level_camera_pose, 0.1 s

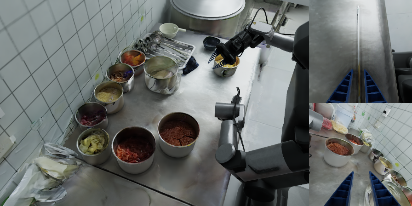R 280 841 954, -76 25 -59, -63 -48 61, 31. L 385 1094 799, 24 85 48, 89 0 -45, 21. Camera 1109, 0 76 64, 100 0 0
R570710489424525441437452561031 L596773450524585548589500455021

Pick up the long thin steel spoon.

R570710489424525441437452561030 L596774450524584548589500454020
